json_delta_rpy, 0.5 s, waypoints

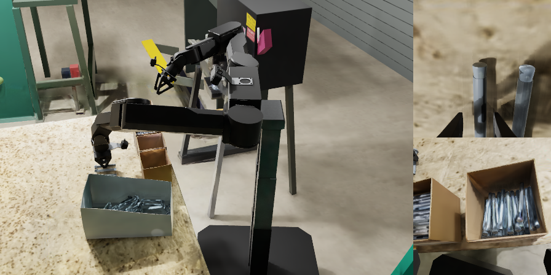R 475 -296 190, 59 37 -72, 24 -93 -29, 99. L 667 30 19, 3 -13 -99, -27 95 -14, 23. Base. Camera 195 1556 1203, 3 -83 -56, -100 -3 0

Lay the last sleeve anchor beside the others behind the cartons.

{"right": {"position": {"x": 0.3, "y": -0.3, "z": 0.0}, "rotation": {"roll": -0.1, "pitch": 0.0, "yaw": -0.1}}, "left": {"position": {"x": -7.1, "y": 14.0, "z": 72.1}, "rotation": {"roll": 1.4, "pitch": -0.5, "yaw": 0.3}, "grip": 0.24}}
